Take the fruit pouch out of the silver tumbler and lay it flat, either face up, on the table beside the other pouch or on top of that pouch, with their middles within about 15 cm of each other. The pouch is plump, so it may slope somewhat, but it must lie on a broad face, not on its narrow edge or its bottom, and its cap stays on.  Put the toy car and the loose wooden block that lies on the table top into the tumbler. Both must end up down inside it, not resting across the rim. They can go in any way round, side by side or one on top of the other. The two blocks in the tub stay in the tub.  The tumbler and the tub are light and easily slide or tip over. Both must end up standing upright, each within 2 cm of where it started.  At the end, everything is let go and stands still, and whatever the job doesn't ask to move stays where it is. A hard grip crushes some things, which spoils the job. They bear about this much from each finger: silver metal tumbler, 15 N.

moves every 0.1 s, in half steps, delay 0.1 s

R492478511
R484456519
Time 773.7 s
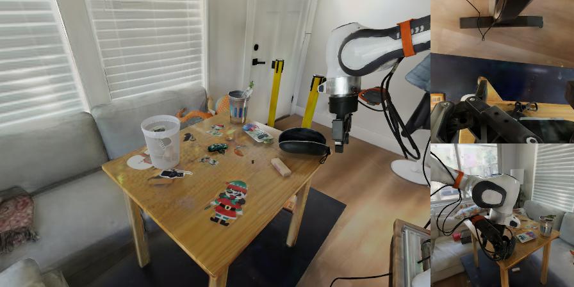C532 R600600397513595473439486422087e659501323

R463428544502496500500
R447404563504494501500
R432400579508486502500
R424406587510478502500
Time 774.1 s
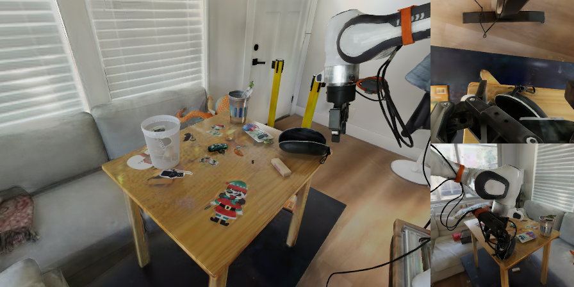C532 R596591403512596476440488421087e657501325

R426422586510474502500
R431436582510472500500
R440444580510474500500
R444450581513474498500
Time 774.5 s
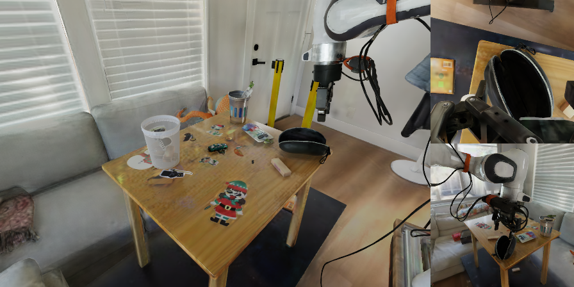C532 R585580414510598483449491415087e650501330

R445450583513474498500
R445452583513474498500
R443456585515474499500
R440460588515474499500
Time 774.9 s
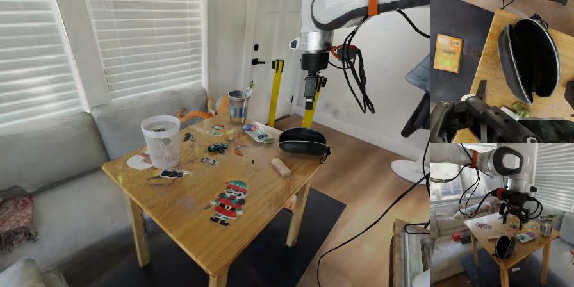C532 R577574424509599491458495409087e644503335

R440464588515476499500
R435468593516476499500
R434472597518474499500
R432476597518474501500
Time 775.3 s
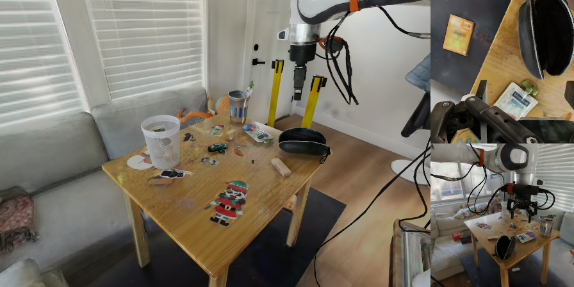C532 R569569434508600497468500405087e637505341

R430480599518474501500
R430482601518474501500
R432484601518476501500
R431488603518476501500
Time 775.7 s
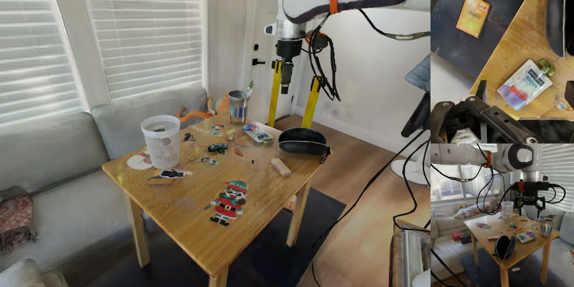C532 R560567445506600505479506402087e629508347

R433490605518476503500
R435492606518476503500
R435492604518476503500
R437492596515476505500
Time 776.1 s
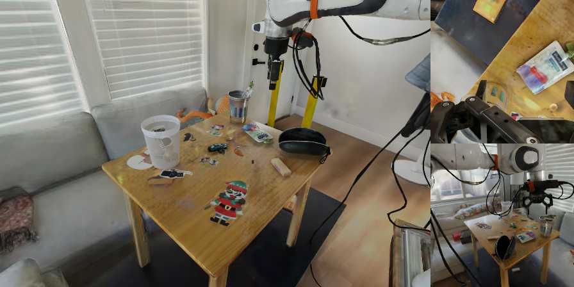C532 R551567456503599513489514401087e622513353

R441492584515480505500
R449492574511482504500
R458492561509486504500
R463490552507488505500
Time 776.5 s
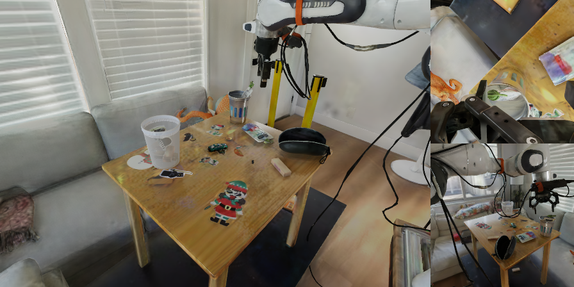C532 R545567465501598519497519402087e617518359

R467490545507490505500
R470490539505490505500
R473490535503492505500
R473492534503492505500
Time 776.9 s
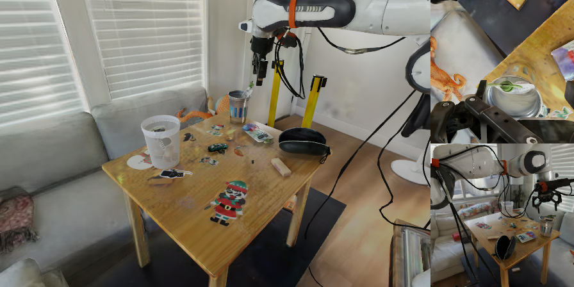C532 R541567470500598522501522402087e614522362

R476494530503492505500
R479494526501492504500
R482494521499494504500
R485494515499496506500
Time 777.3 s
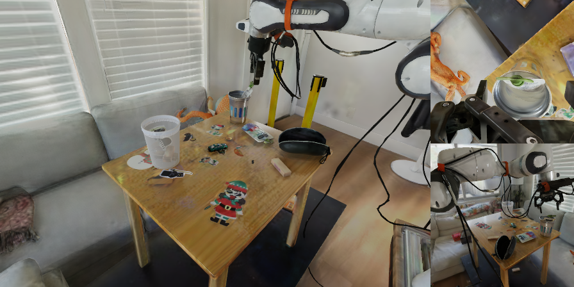C532 R539567473499597524503524403087e612525364

R490494510497496506500
R493494507497496504500
R493494505497496504500
R493494503497496504500
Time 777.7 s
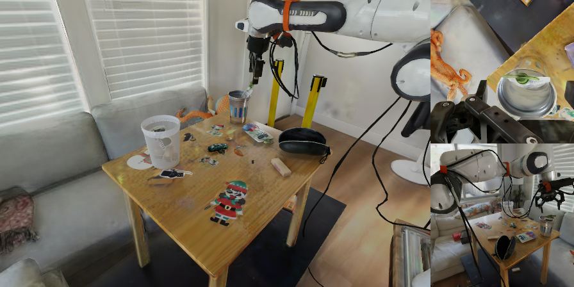C532 R538566475499597525503525403087e611527366

R493496503
R498498502
hold
hold
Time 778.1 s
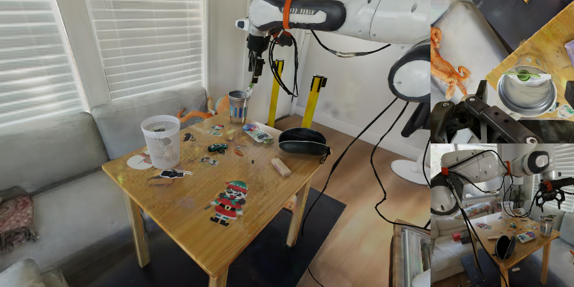C532 R537566475497597524504524403087e611528367

hold
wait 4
R504512501498506500500
R506520503498510498500
R507528505498514498500
